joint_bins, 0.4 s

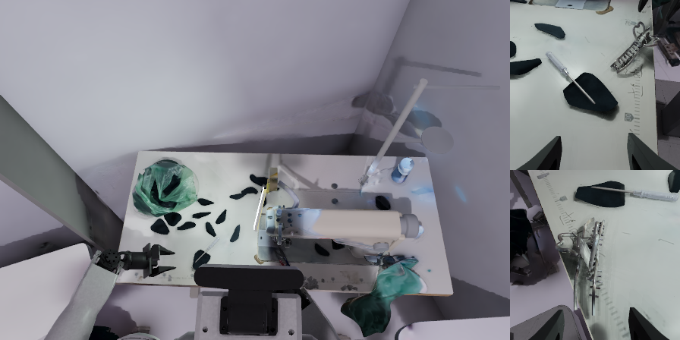R joints 28 -25 27 120 8 -25 34, 266 34 39, 31 77 -55, 91 -42 -7, 47. L joints -32 49 5 -108 15 -3 64, 329 285 75, 14 -83 -53, -99 -17 0, 49. Camera 26 -19 1409, 44 2 -90, 3 -100 -1

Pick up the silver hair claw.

127 133 134 124 132 128 125 135 132 131 123 133 128 122 136 140
